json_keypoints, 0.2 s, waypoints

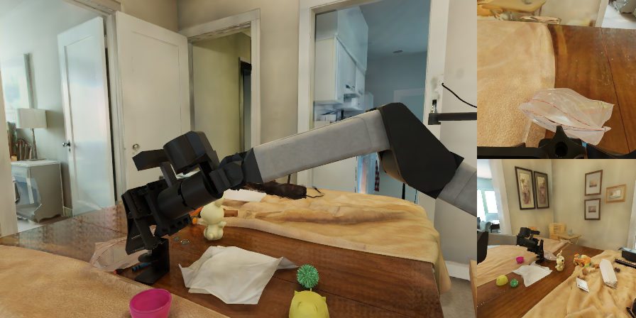R 648 266 72, 87 21 -45, 24 -97 0, 74. Camera 202 555 285, 60 -79 -11, -80 -60 -2
{"arm": {"points": [544.2, 240.7, 125.7, 637.0, 312.1, 71.9, 659.6, 220.8, 71.9]}}

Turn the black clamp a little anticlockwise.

{"arm": {"points": [546.5, 234.7, 118.0, 639.6, 304.7, 62.7, 661.0, 213.2, 62.9]}}
